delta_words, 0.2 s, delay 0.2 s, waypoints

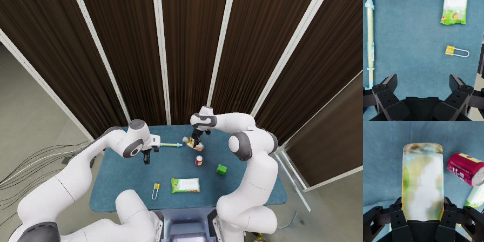R 101 1033 608, -27 88 -39, 17 -35 -92, 50. L -200 856 415, 0 100 1, 7 1 -100, 85. Camera 1128, 0 77 63, 100 0 0

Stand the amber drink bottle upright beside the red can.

R left 35 up 15 near 26 tipnear 4 ccw 10 tipleft 14 close 39 L right 1 tipaway 0 open 1
